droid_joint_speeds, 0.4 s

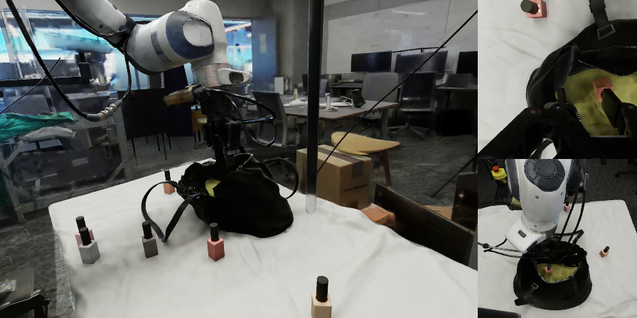R joints 1 21 10 -101 -14 120 15, 635 86 178, 0 -16 -99, -5 99 -16, 42. Camera 322 -468 395, 51 80 -32, 83 -55 -5

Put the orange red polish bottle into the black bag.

[-0.20, -0.31, -0.03, -0.42, 0.20, 0.18, -0.33, 0.52]
